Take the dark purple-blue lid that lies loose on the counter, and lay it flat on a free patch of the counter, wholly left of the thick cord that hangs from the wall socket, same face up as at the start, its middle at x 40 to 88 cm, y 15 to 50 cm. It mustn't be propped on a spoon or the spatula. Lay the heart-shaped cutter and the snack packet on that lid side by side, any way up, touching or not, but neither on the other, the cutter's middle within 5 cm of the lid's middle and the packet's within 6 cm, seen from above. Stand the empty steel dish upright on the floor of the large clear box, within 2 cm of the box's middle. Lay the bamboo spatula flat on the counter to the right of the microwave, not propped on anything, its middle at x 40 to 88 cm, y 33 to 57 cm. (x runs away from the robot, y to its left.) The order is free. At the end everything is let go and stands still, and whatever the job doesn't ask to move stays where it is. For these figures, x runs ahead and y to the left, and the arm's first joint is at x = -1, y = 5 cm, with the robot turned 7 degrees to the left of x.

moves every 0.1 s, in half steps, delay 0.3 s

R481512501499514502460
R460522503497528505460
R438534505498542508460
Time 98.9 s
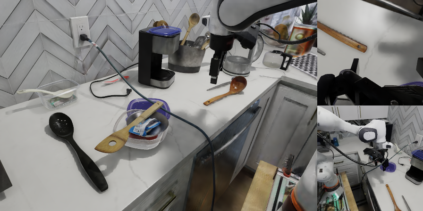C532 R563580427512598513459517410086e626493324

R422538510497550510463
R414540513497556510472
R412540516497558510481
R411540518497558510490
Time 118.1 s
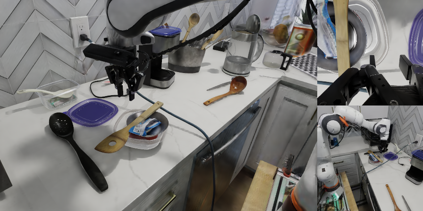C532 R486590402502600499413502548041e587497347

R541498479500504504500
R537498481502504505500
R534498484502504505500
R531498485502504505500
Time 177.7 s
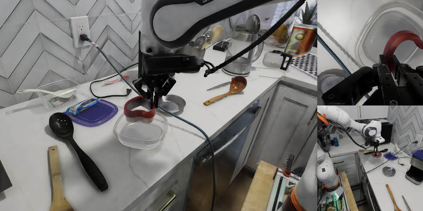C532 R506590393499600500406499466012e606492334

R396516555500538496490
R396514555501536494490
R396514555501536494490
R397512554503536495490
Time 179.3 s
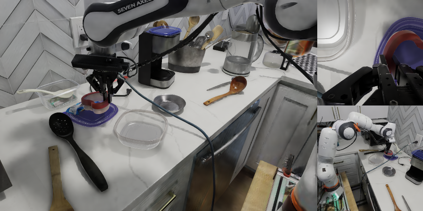C532 R467600412500600497401501512012e570508358

R489530512507506499490
R492530511506506501490
R492534511506506501490
R493536512506506501490
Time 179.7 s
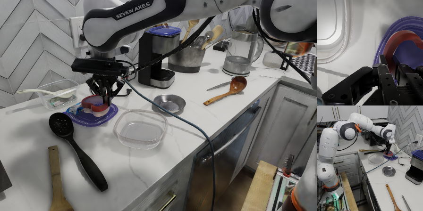C532 R466604412500600497401501513012e569509359

R494532511507506499490
R495526509507506499490
R495520509507506499490
R495516509506506501490
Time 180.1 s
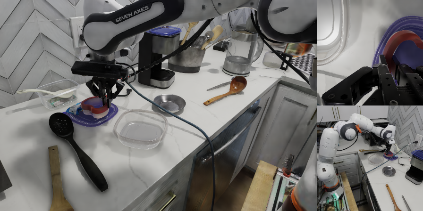C532 R466606412500600497401500513012e568510359

R495516509506506501490
R497516510506506501490
R498516508504506500490
R498512504
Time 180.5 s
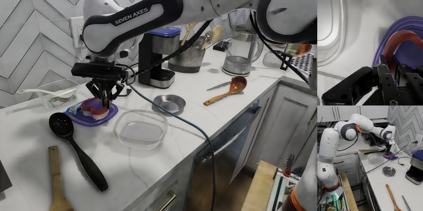C532 R465606412500600497401500513012e568510359

R499506502
hold
hold
hold
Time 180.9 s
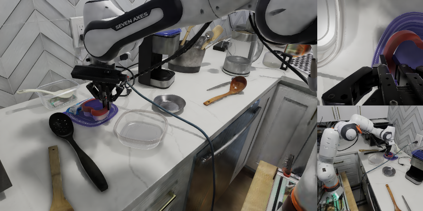C532 R465609413500600500401500515012e567510359

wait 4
R500496500500500500514
R500496500500500500514
R500496500500500500514
R500496500500500500507
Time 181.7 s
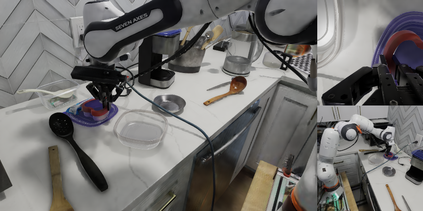C532 R465609414500600500401500516012e567511359

hold
hold
hold
hold
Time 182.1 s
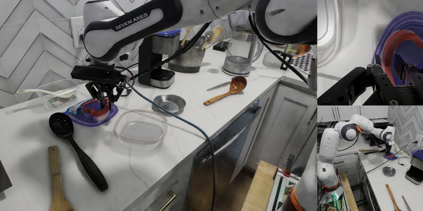C532 R465609414500600500401500516026e567510359

hold
R500476500
R500454500
R512430499
R521414500
R547428505498496504500
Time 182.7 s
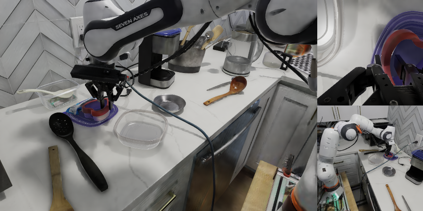C532 R465607414499600500401499516026e568510359

R570446510497492510500
R594474511497490514500
R607494507496488516500
R609504504497488519500
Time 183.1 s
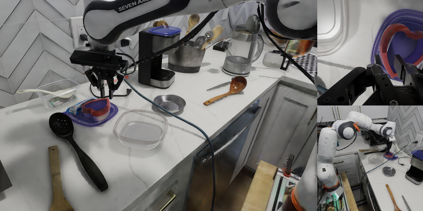C532 R467596415498600501401498516026e572507357

R611508500497486519500
R610508498498486521500
R607506498498486521500
R606504502498486521500
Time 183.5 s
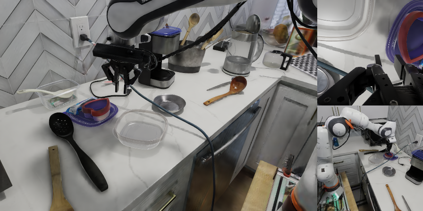C532 R479593419492600501401492513026e582500353

R605504506499486522500
R600506508499486522500
R600508513501486523500
R599510514502488522500
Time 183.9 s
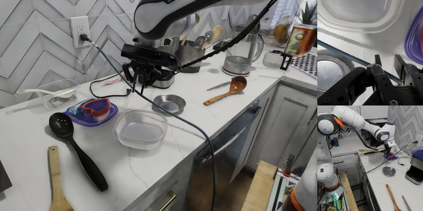C532 R494594421483599499402483508026e593495348

R595510517502488522500
R593510520502488522500
R592510524502488522500
R587510524502488522500
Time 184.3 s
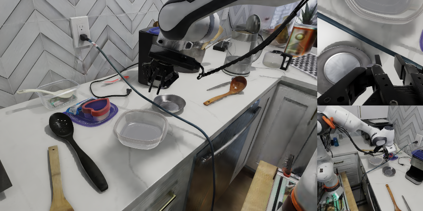C532 R508595425475597498403475503026e602493343

R587512528502488522500
R585512532502488522500
R582514533503488520500
R576514532504490518500
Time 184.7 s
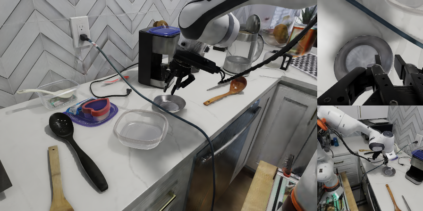C532 R522597429466594497406466499026e608492340

R565512528502490517500
R552508521503490515500
R532504512501492512500
R527504510502492510500
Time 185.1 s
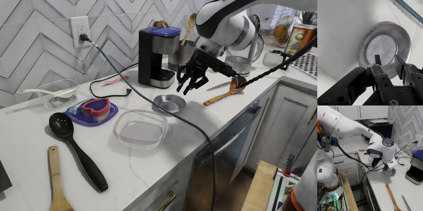C532 R535599435459591496409459496026e611492340

R523502508502492510500
R523504508500494509500
R523504508500494509500
R520504509500494509500
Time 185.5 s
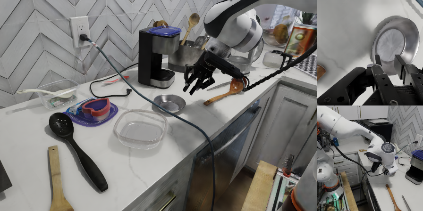C532 R541600437456590496411456493026e612492340

R519504510500494509500
R519506510500494509500
R518508509500494509500
R513508509499496506500
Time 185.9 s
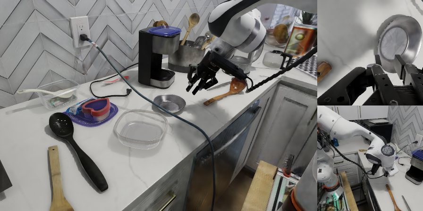C532 R544600439454588495412453492026e613492341

R508506506500496504500
R503506504
R500504504
R500504504
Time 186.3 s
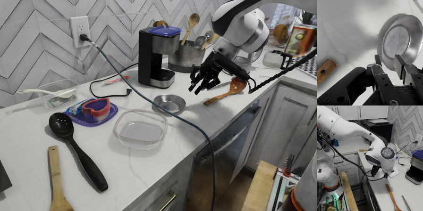C532 R546600439452588494413452491026e613492341

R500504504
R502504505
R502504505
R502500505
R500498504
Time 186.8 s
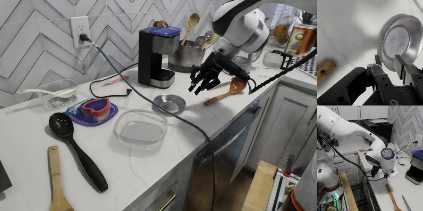C532 R546601439451587494413451490026e613492341

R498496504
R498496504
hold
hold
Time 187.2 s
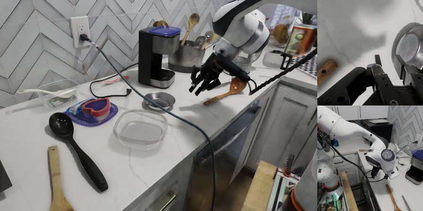C532 R547601440451587494414450490026e613492342

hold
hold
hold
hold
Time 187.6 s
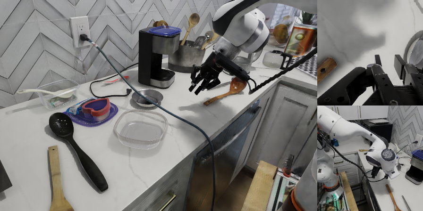C532 R546601440451587494414450490026e613492342

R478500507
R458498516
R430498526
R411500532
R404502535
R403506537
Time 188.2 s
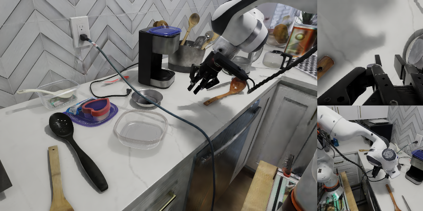C532 R544600441450586494414450489026e611492343

R405506538
R417520533
R426530524
R440544515499506497500
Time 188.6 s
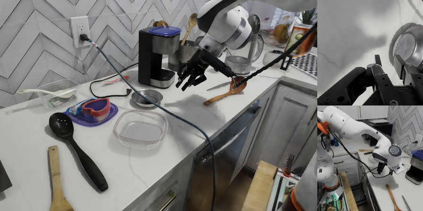C532 R532600445450586493415449488026e605493349

R451548510501506498500
R467538507501506498500
R472532506
R477526506
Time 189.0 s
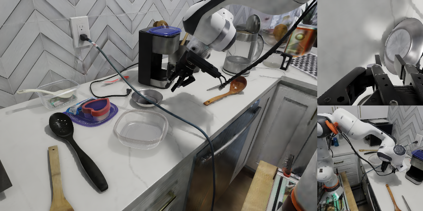C532 R522604448450586492415449488026e598496354

R478522504
R478520502
R478518502507502499500
R478518502507500499500
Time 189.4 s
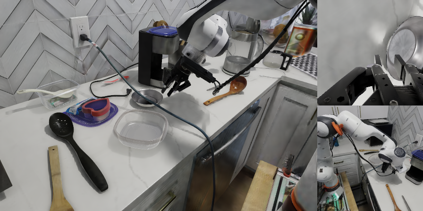C532 R519609448450586491414450491026e594497357

R480518503
R481518501
R485512503
R487508502
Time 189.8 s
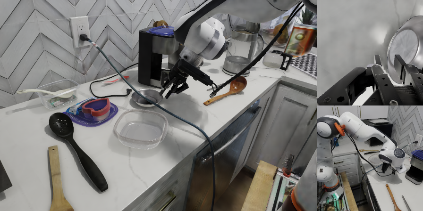C532 R517612448451587492414450491026e592498358

R489502503
R489500503
R492500502
R492500502
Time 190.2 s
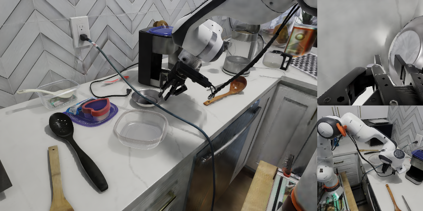C532 R516614448451587492414450490026e591499359

R493500501
R496502498
hold
R502502496
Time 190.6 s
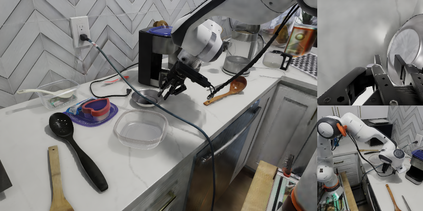C532 R515614449451587493414450490026e591499359

R504502497
R505500496
R504500497
R502500496
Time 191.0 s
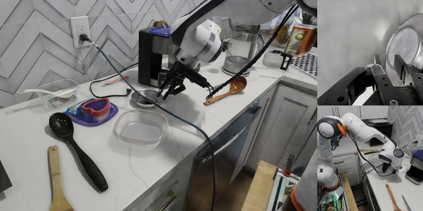C532 R514614449451587494414450489026e591499359

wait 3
R501496498
R501496498
R501496498
R501496498
hold
hold
R501498498499500502474
R501500498499500502474
R500500500500500500476
R502500501498500499485
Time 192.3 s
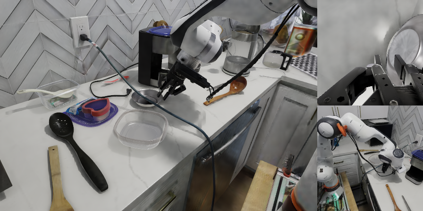C532 R515614448451587494414450489025e591499359

R502500501498500499495
R502502501498500499495
R502502501498500499495
hold
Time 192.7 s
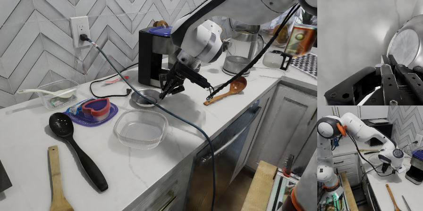C532 R515614448450587494414450489005e591499359

hold
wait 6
R500478500
R503456499
R521438495
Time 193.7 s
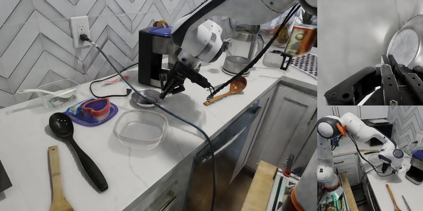C532 R515614448450586493414450490005e591498359

R537424490
R559424484
R571428477
R578436469
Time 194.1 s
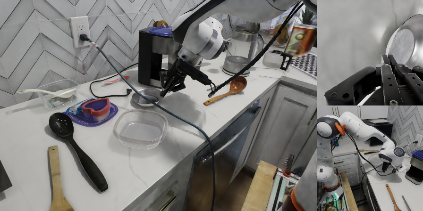C532 R517609448451587493414451489004e594497357

R579440463
R555456468
R530470473
R510482481
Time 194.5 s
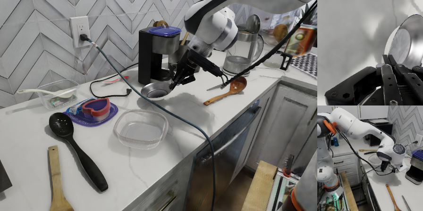C532 R526601448451587493414451489003e600495352

R501492485
R498494490
R498494492
R497492494
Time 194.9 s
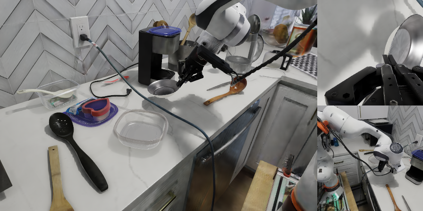C532 R531597445451587493414450489003e605493348

R498492495
R499494497
hold
hold
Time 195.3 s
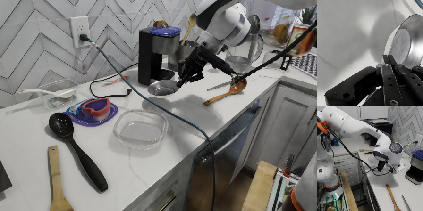C532 R531597444451587493414450490003e606493348

R502502505
R502502505
R500502504
hold
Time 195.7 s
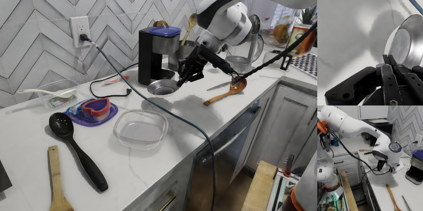C532 R531596443450587493414450490003e607493347

hold
hold
R508490484
R518476466502500496497
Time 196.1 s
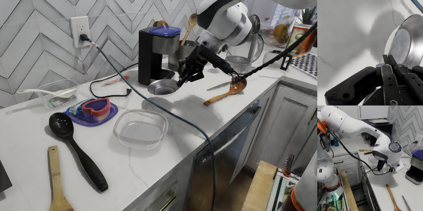C532 R531596444450587493414450490003e607492346

R524462442
R526448426502500496497
R517446409500500496497
R506450399
R490462395500500496497
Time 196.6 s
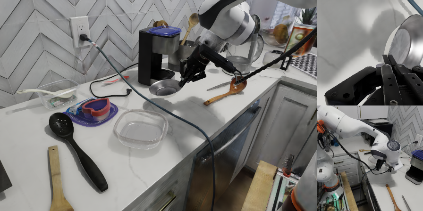C532 R534594441453588494413452489003e610492343

R479474396498500495497
R467486401499500493497
R457494407499500493497
R455498415501500494497
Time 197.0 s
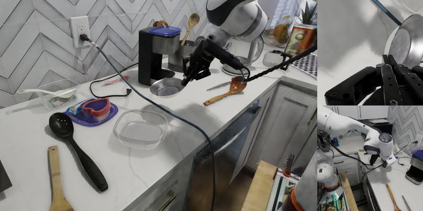C532 R533588428455589495412454489003e618491333

R452500420501502494497
R451500422501502494497
R452498424503502495497
R452500424503502495497
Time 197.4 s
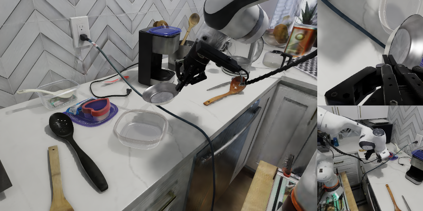C532 R526586413458590494410457489003e622492326

R451500422503502495497
R454502425501502494497
R461524436501500494497
R468544449
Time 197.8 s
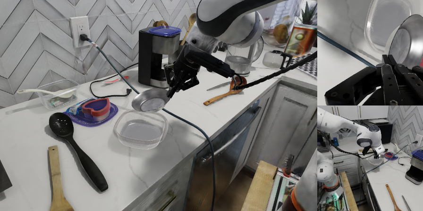C532 R518586402460591494409460489003e623492323

R481564472
R489572487
R493568496
R491558500
